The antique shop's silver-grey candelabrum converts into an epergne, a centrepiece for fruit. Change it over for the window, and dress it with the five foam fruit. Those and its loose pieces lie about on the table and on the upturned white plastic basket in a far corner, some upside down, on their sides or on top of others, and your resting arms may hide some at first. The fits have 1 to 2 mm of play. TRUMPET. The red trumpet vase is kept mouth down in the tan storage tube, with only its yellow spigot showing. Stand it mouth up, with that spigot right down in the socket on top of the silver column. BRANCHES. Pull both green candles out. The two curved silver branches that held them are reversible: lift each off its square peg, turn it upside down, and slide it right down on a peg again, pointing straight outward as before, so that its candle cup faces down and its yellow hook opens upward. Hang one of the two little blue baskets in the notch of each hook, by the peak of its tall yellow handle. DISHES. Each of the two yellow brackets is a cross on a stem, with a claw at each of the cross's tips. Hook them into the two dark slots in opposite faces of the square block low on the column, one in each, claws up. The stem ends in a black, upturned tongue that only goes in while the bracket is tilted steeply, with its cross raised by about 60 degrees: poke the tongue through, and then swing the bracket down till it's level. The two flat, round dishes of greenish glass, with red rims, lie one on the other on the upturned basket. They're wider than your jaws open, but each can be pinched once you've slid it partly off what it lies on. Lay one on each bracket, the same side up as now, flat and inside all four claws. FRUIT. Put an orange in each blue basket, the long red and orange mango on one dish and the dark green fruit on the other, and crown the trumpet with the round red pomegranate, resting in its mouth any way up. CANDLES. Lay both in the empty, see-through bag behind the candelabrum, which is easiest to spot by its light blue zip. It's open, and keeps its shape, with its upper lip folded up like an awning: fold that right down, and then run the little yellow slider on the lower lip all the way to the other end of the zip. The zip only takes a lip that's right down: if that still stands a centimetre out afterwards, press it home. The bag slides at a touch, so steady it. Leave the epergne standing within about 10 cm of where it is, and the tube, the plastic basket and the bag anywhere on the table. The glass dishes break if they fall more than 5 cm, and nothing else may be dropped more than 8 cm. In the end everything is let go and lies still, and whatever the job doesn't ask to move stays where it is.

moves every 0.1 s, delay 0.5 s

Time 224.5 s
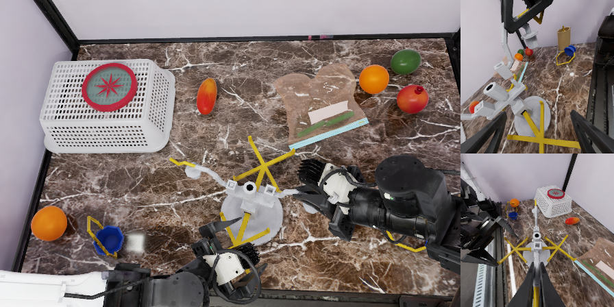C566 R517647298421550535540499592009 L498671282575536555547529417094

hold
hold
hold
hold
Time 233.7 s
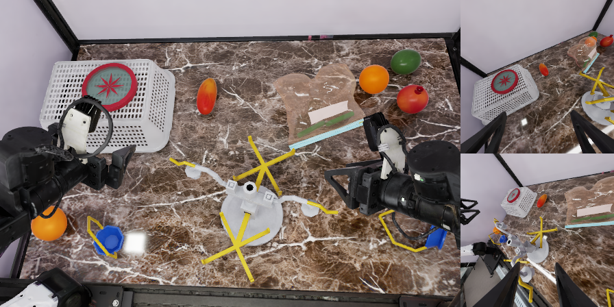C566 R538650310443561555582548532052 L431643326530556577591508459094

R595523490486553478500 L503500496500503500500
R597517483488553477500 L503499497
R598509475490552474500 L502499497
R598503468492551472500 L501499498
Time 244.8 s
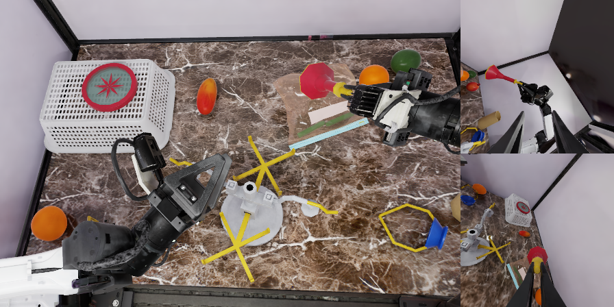C566 R532615327422531554524435572010 L490611299570462560486410459040

R474481445550459513491
R481486449544464513491
R488489454538469512491
R495492466527477510491
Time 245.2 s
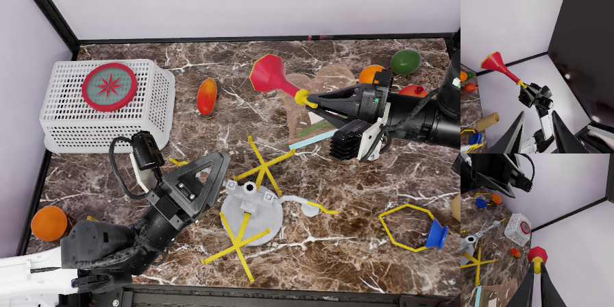C566 R518610319406516530501413550010 L490610300570461560485410459040

R500494475519484508491
R502497482513488506491
R502500485509490504491
R502500486507491503491
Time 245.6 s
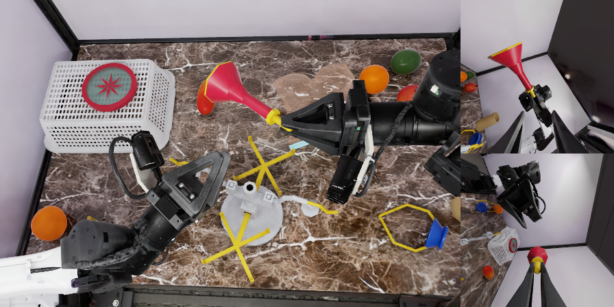C566 R509607308400505503496401514009 L490610300570461560485410459040

R502501487506492503492
R502501489505493502491
R502500491503494502491
R502497494502496502491
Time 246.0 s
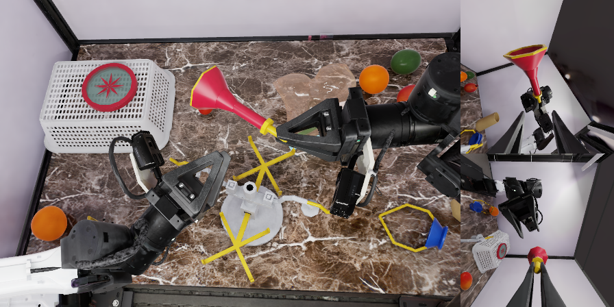C566 R507605304400501494500400499009 L490610300570461560485410459040

R501497496
hold
hold
hold
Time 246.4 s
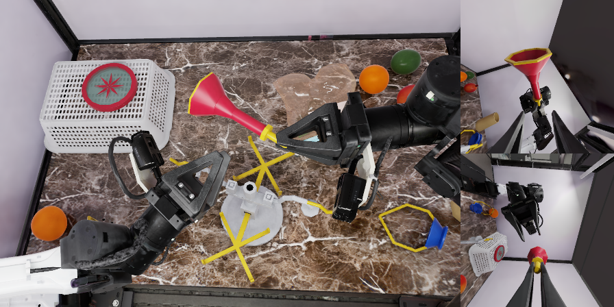C566 R507606302401500489501400495009 L489610300569461560485410459040

hold
L503499503
L505496505
L511491511
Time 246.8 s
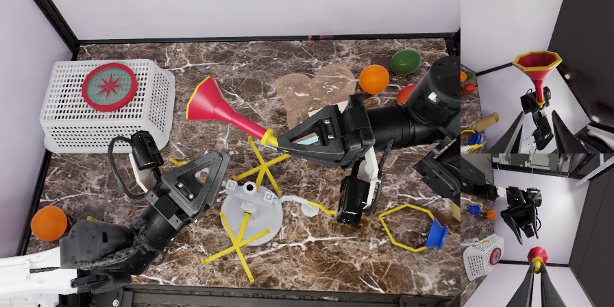C566 R508605301401498485503400492009 L489610300569461560485410459040

L517486516500499501500
L524486519
L528491520
L525497516499501503500
L521499513499502502500
L514502507
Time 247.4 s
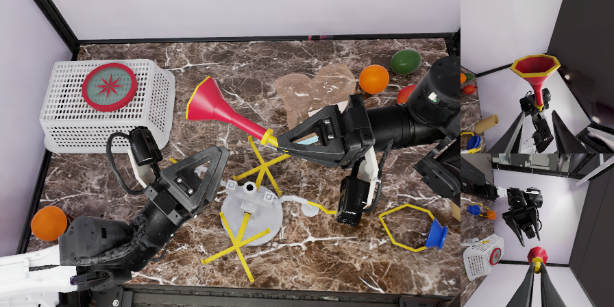C566 R508605301401498485503400493009 L490607302568460561485410458040

L510502503
L507503501
L507503501
L507502501
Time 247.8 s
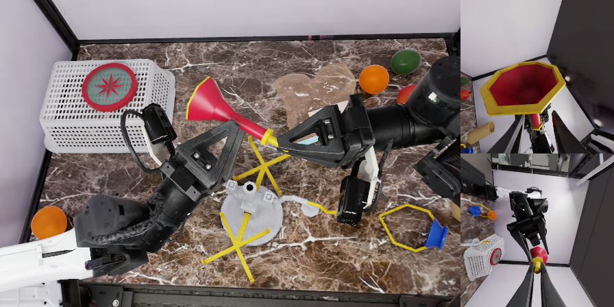C566 R508605301401498485503400493009 L496603307567460562485410458040

L506503501
L506502501
L504502501
L502500500
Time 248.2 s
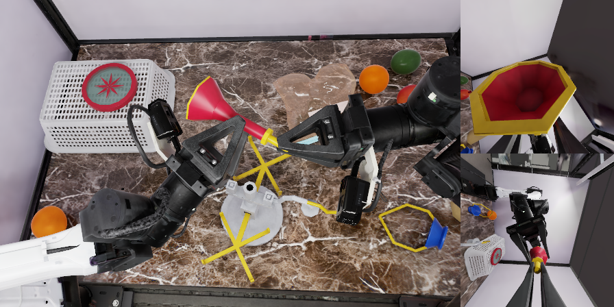C566 R508605301401498485503400494009 L497603308568460561485410458040

hold
hold
L500499500500500500460
L500500500500500500460
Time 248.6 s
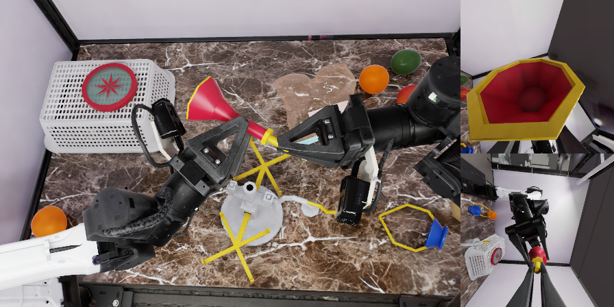C566 R508605301401498486503400494009 L498603309569461561486410459040

L500500500500500500478
L499500500501499501484
L499500500501499501484
L499500500501499501485
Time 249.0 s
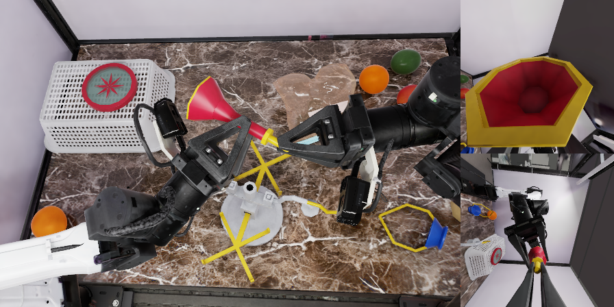C566 R508605301401498486503400494009 L499603309569461561486410459031

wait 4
R500501501500500499521
R500501501500500499521
R500501501500500499519
hold
L499499500
hold
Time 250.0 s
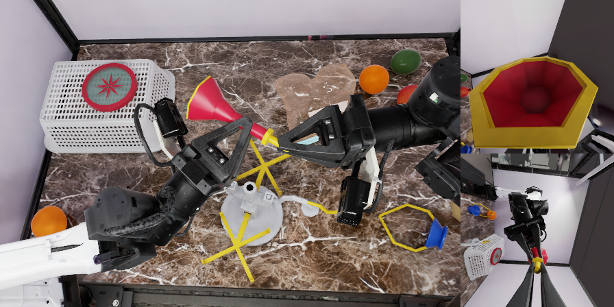C566 R508605301401498486503400493010 L499603309569461561485410460016

R500498501
R500497501
R500497500 L499499500
R500498501
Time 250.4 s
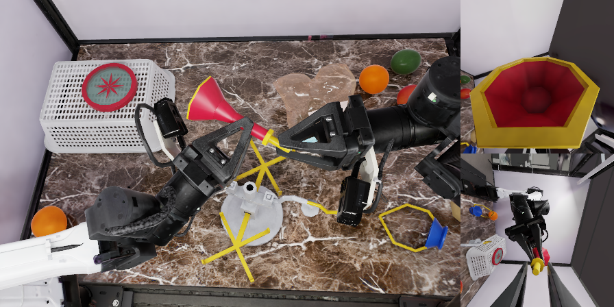C566 R508605301401499486502400495029 L499604309570462561487410458016

L499499500
hold
hold
hold
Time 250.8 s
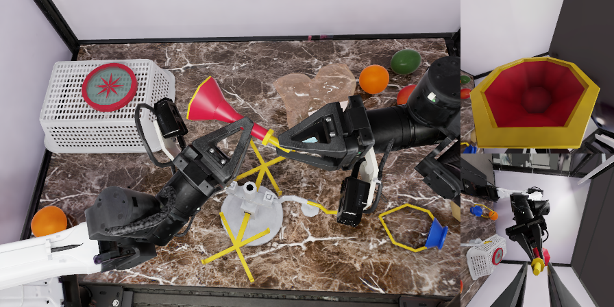C566 R508605301401499486502400494029 L499604309570462561487410458016

hold
hold
R509501502500500500540 L499504499504499506490
R519501504500500501540 L500510499507499512490
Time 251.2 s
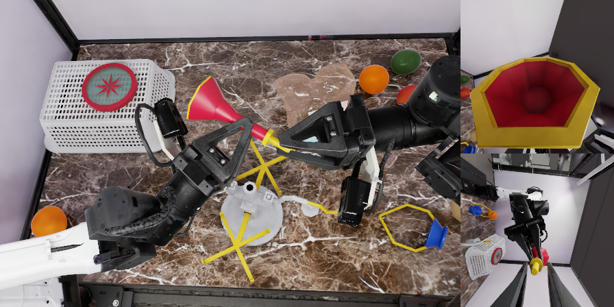C566 R508605301401499486502400493029 L499604309570462561487410459016

R528501505500500501540 L501521498512498524490
R535501503500499501527 L502531497517497535490
R524513503493499497520 L503539495521497544490
R511524505486498494507 L505543494522498548490
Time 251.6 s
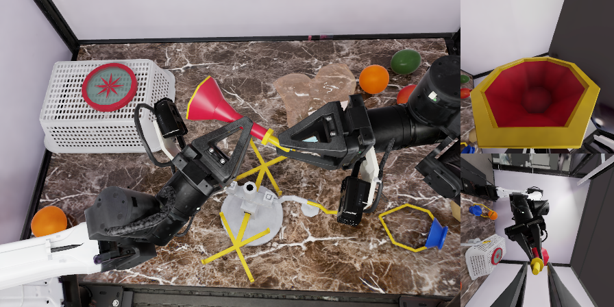C566 R508605301401499486502400494037 L499603309569462561486410459016

R500549516473500488500 L507548494523498551490
R496571527461503483500 L507553495523498552490
R496589535452506479500 L506554495523498553490
R498594534448507478500 L504551495523498552490
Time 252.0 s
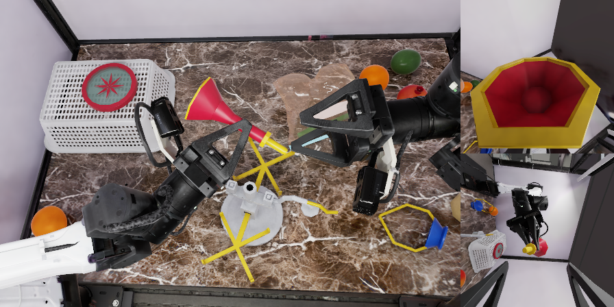C566 R515604305401498489502400493091 L498607309573467560502413451016

R503592528447509478500 L502546495524498551490
R507588523448510479500 L499539496524498549490
R511588517448511479500 L499538495523499544490
R514588512448512479500 L499543496521498541490
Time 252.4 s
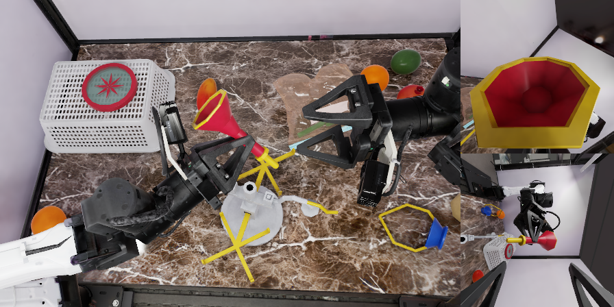C566 R516614309401504490495401511094 L499617308580487558536433435016

R514577506454511482500 L499542498515498530490
R514564501460509485500 L499540500510498521490
R511541497473506490500 L498530501506499513490
R508524495483504494500 L498522501504499509490
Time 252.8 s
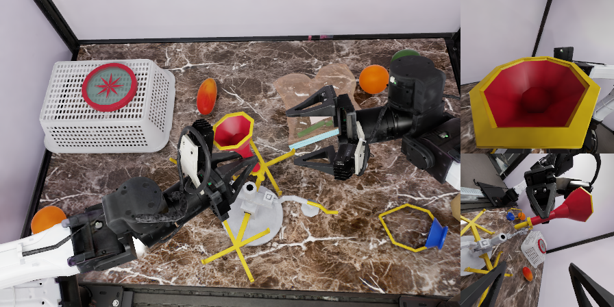C566 R516639319402518493481419556094 L499630307580511558559470425016

R507515494489502497500 L500511500503500505490
R506512494492501498500 L501507500502500503490
R506511494493501498500 L501507499502500503490
R506511494493501498500 L501506500502500503490
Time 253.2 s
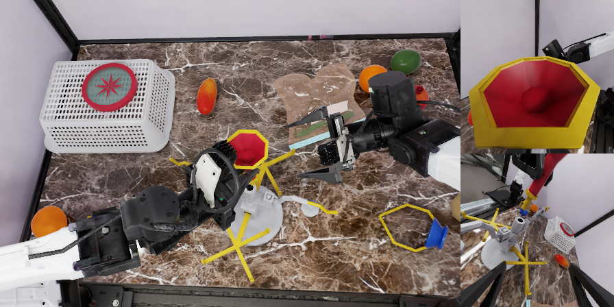C566 R519659323405530493478451584094 L499639307576522561563495423016

R505509495494501499500 L501506500502500503490
R503504496496500500500 L501505499
R501499498 L500503499
R500496499
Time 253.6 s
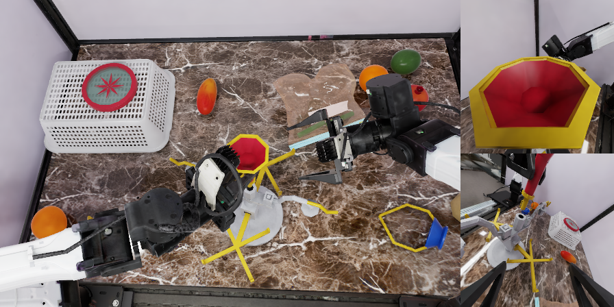C566 R519662323405531493479457588094 L498642307575523562564499423016

R499496499
R499496499
R499496498
R499496499
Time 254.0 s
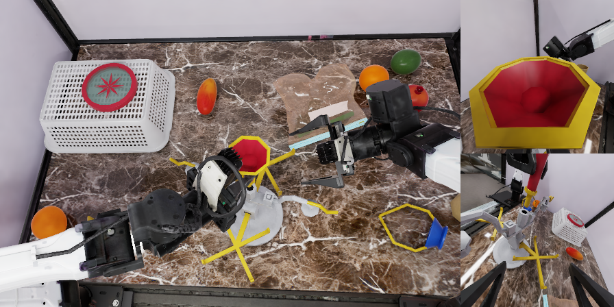C566 R521665322406533492479463591094 L498644307575524562564502423016

R499496499
R499496499
R499497499
R500497500
R500498500
R500498500
